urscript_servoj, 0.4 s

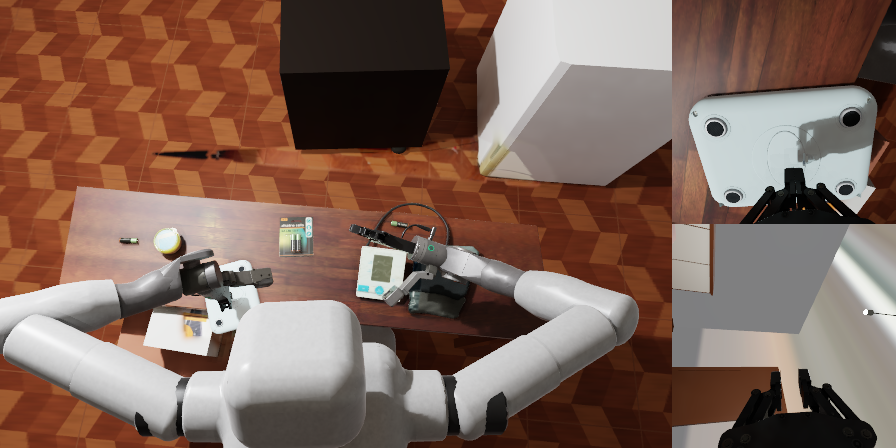R joints 68 62 -120 -100 -47 -2 -62, 351 -71 250, 28 93 22, -31 -13 94, 17. L joints -91 67 130 -127 -50 59 -13, 236 253 40, 0 0 -100, -97 -25 0, 0. Camera 48 -38 1214, 31 1 -95, -1 -100 -1
servoj([1.1890, 1.0894, -2.0868, -1.7401, -0.8189, -0.0318, -1.0793]) # right
rq_move(196) # right
servoj([-1.5875, 1.1653, 2.2604, -2.2238, -0.8679, 1.0336, -0.2270]) # left
rq_move(255) # left

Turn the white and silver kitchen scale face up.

rq_move(193) # right
servoj([-1.6419, 1.3375, 2.3565, -2.2429, -0.6244, 0.8043, -0.2788]) # left
